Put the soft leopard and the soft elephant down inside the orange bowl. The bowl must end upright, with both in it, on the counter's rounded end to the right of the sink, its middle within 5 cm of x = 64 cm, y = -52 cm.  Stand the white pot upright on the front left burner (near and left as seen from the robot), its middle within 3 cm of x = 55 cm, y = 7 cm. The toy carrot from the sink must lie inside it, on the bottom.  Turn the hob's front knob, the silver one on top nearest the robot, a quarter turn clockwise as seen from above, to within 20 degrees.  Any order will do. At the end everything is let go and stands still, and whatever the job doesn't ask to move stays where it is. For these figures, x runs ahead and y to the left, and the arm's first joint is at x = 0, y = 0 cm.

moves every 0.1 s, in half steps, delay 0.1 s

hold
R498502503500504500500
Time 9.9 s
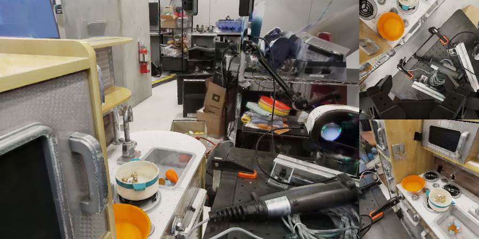C521 R513500349501600497590501544085

R493504507500508500500
R489506512500514500500
R485510514500518500500
R483512518500522500500
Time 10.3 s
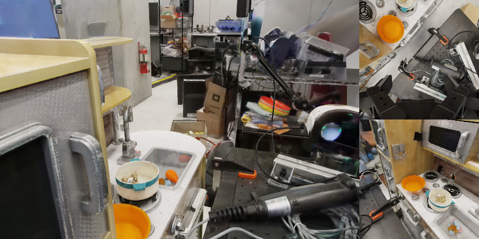C521 R512500351500600498592501539085

R480514522500526500500
R477516526498528499500
R474520528498532499500
R471524531500536500500
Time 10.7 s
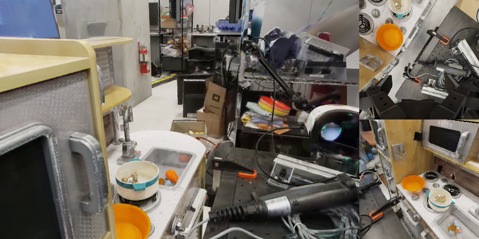C521 R508503355500600497597500523085

R470526533500540500500
R469528534499544502500
R468532536497546501500
R466534539498550499500
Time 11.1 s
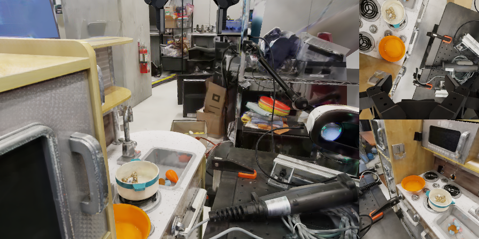C521 R502507361499600497600501498085

R464538541498550499500
R465542544498552499500
R465544544498554499500
R465548544498558499500
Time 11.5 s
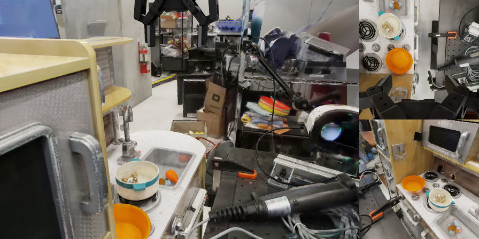C521 R496513368498600497595501470085

R463548543497558501500
R464552546497560501500
R465556544497560501500
R465558544498562499500
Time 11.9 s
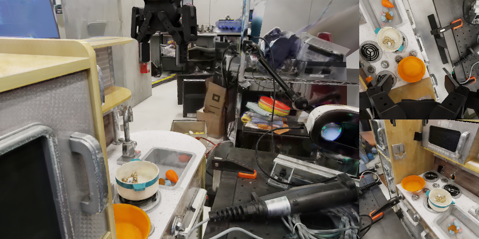C521 R489523377497600497575500434085

R466560542498560499500
R469562542497562498500
R472564541496562499500
R472566541496562499500
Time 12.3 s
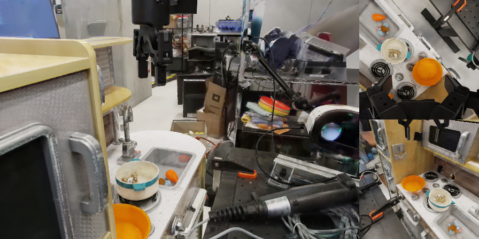C521 R483532384497600497549499413085

R473568540497562501500
R472568537497562501500
R476570535496562499500
R478570531496560499500
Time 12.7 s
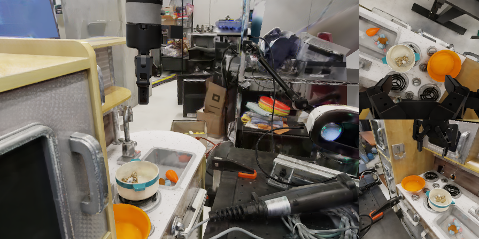C521 R477545392495600497506498400085

R481570531496558499500
R482568529496558499500
R485570526496556499500
R486568524496554499500
